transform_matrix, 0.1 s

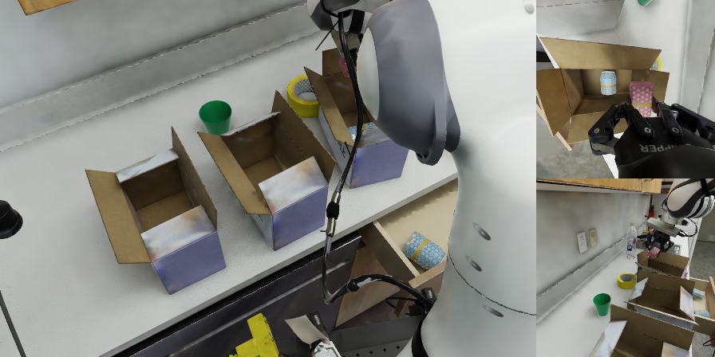R 656 -76 408, 26 2 -96, 96 12 26, 45. Camera -76 219 1060, 59 -7 -81, -17 -98 -4
matrix: -0.121 0.957 0.263 0.656 0.993 0.119 0.022 -0.076 -0.011 0.263 -0.965 0.408; gripper: 0.045

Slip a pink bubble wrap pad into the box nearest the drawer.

matrix: -0.074 0.964 0.257 0.663 0.997 0.073 0.016 -0.076 -0.003 0.258 -0.966 0.346; gripper: 0.004
